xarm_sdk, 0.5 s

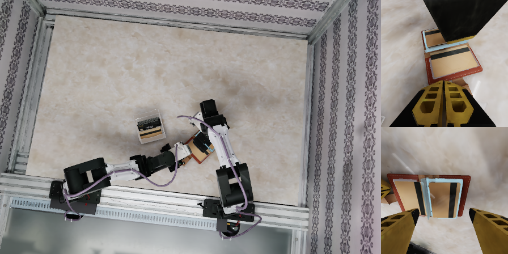R 277 -202 41, -2 1 -100, 79 -62 -2, 87. L 209 -104 12, 44 -62 -65, -82 -57 -1, 0. Camera 55 -150 1451, 18 2 -98, 11 -99 0
right.set_servo_cartesian([277.1, -202.2, 41.3, -178.8, 0.2, 51.9])
right.set_gripper_position(795)
left.set_servo_cartesian([208.9, -103.8, 12.5, -179.3, -49.6, -55.4])
left.set_gripper_position(0)

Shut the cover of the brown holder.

right.set_servo_cartesian([286.0, -204.2, 32.4, -179.6, -0.1, 51.9])
right.set_gripper_position(800)
left.set_servo_cartesian([207.8, -101.6, 13.5, -179.5, -49.2, -55.3])
